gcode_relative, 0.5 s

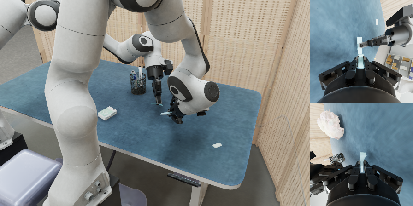R 448 -351 47, 38 61 -70, -59 -42 -68, 10. L 462 -282 84, -56 -42 -71, -56 -43 70, 16. Camera -378 -704 691, 74 39 -55, 46 -89 0

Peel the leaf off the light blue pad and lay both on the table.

T1 G91 G1 X0.0 Y0.0 Z0.0 A0.0 B0.0 C0.0 S0.0
T2 G91 G1 X-3.1 Y-7.9 Z-11.7 A-0.3 B-0.3 C0.2 S0.1
